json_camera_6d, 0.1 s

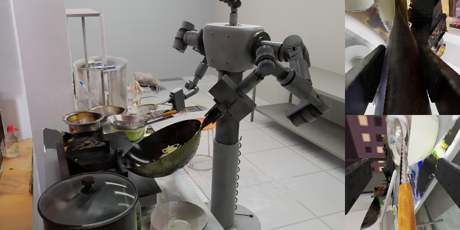R -58 -51 2498, -74 42 -52, 14 86 50, 72. L 156 8 1421, -53 54 66, -70 -71 2, 34. Base. Head -15 48. Camera 969, 0 -94 -34
{"right": {"position": [-0.058, -0.051, 2.498], "rotation": [-0.659, -0.297, 0.691, 0.138, 0.855, 0.499], "gripper": 0.072}, "left": {"position": [0.156, 0.008, 1.421], "rotation": [-0.478, 0.450, -0.754, -0.703, -0.710, 0.022], "gripper": 0.034}, "base": [0.000, 0.000, 0.000], "head": [-0.260, 0.835]}

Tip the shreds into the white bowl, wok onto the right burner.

{"right": {"position": [-0.058, -0.051, 2.498], "rotation": [-0.660, -0.297, 0.691, 0.138, 0.855, 0.499], "gripper": 0.072}, "left": {"position": [0.195, 0.026, 1.397], "rotation": [-0.496, 0.419, -0.760, -0.715, -0.694, 0.084], "gripper": 0.000}, "base": [0.000, 0.000, 0.000], "head": [-0.259, 0.833]}
